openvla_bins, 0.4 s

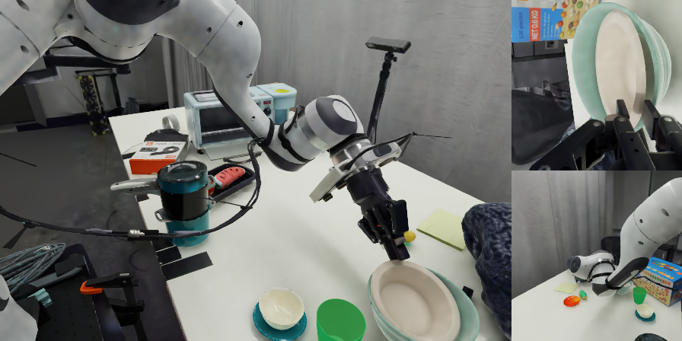R 264 155 572, 28 88 -38, -20 43 88, 21. Camera 519, 0 -88 -47

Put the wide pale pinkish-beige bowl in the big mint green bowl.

127 127 129 141 126 132 61
